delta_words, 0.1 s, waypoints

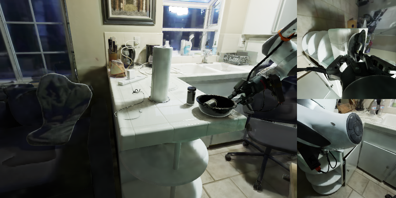R 410 290 701, -82 55 -14, -54 -83 -9, 42. Camera 341, 1 38 93, 100 -1 0

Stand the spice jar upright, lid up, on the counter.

R left 1 up 4 near 3 tipaway 0 open 1
